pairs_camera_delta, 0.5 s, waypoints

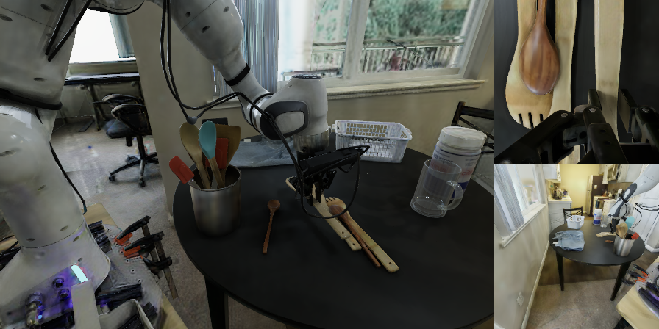R 192 101 747, 17 88 45, -95 27 -17, 22. Camera 505, -3 -88 -47

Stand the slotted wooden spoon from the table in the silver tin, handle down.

position x=-94 y=-115 z=-72 rotation rx=+25.2 ry=-19.2 rz=+10.2 grip=-22
